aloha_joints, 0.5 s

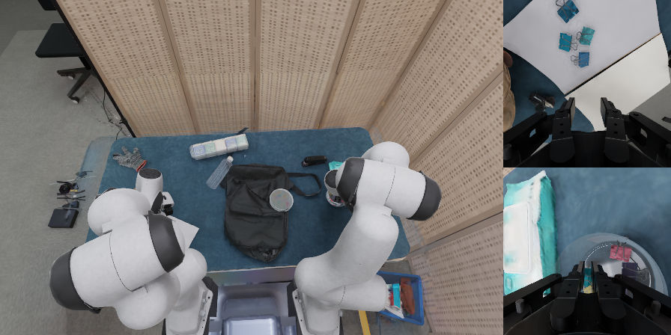R joints -14 19 -10 -140 -109 170 147, 443 -421 30, 28 -37 -89, -90 23 -38, 10. L joints 36 -16 -12 -168 30 137 14, 225 426 109, -33 28 -90, -84 -53 14, 34. Camera -96 2 1160, 51 0 -86, 0 -100 0
[0.632, -0.272, -0.210, -2.929, 0.521, 2.394, 0.250, 0.40, -0.239, 0.332, -0.180, -2.451, -1.898, 2.960, 2.567, 0.12]

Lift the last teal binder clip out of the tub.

[0.632, -0.272, -0.210, -2.929, 0.521, 2.394, 0.250, 0.40, -0.243, 0.325, -0.190, -2.484, -1.582, 2.954, 2.527, 0.12]
